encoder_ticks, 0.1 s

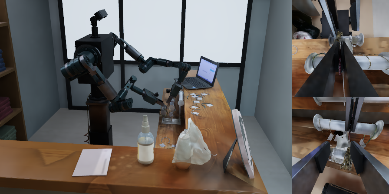R joints -63 109 15 -76 -31 75 68, 428 135 -56, 82 22 -52, 24 -97 -2, 36. L joints -143 -104 139 -46 -51 110 133, 478 126 -37, -44 -2 -90, 2 100 -3, 2. Camera 518 -1837 712, -10 93 -34, 99 10 0
1337,3293,2221,1184,1696,2897,2822,36,415,867,3633,1528,1463,3301,3563,2

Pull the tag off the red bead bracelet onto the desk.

1343,3295,2231,1208,1697,2877,2832,36,415,867,3633,1528,1463,3301,3563,0
